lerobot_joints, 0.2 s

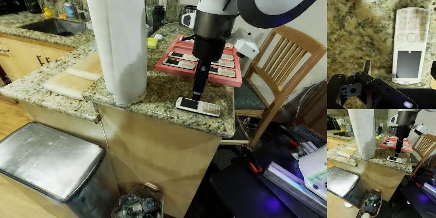R joints 19 -12 23 -141 7 131 -9, 334 313 50, 0 2 -100, -72 69 1, 88. Camera 31 608 335, 64 -38 -66, -46 -88 6
{"j1.pos": 19.3, "j2.pos": -11.6, "j3.pos": 23.2, "j4.pos": -140.8, "j5.pos": 6.7, "j6.pos": 130.8, "j7.pos": -8.7, "grip.pos": 100}

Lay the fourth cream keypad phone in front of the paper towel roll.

{"j1.pos": 14.2, "j2.pos": -9.0, "j3.pos": 17.7, "j4.pos": -136.4, "j5.pos": 3.4, "j6.pos": 127.8, "j7.pos": -16.6, "grip.pos": 99}
